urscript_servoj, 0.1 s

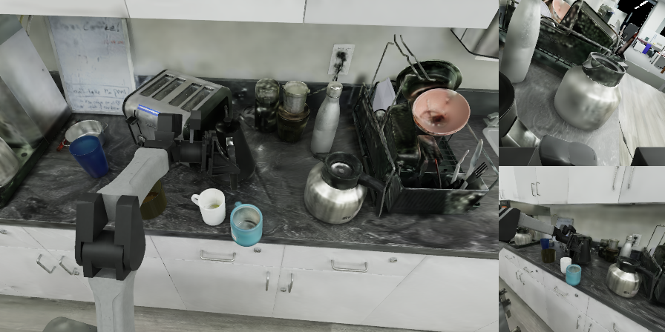R joints 9 125 105 -22 77 16, 507 -86 335, 32 -93 -16, -84 -36 41, 21. Camera -2 -255 944, 65 16 -74, 24 -97 0
servoj([0.1534, 2.1789, 1.8372, -0.3811, 1.3358, 0.2741])
rq_move(183)

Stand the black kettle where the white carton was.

servoj([0.0943, 2.1422, 1.7436, -0.1373, 1.2462, 0.0809])
rq_move(255)
